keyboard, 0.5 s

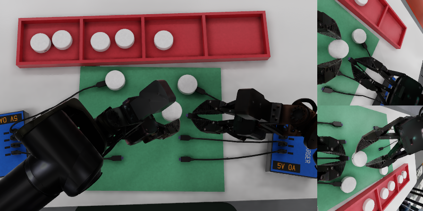R 97 792 147, -73 67 16, 22 0 98, 12. L 35 792 160, 54 79 30, 49 0 -87, 48. Camera 842, 1 98 21, 100 -1 0

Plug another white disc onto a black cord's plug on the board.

R> a7 r1 w3 x11 L> x15
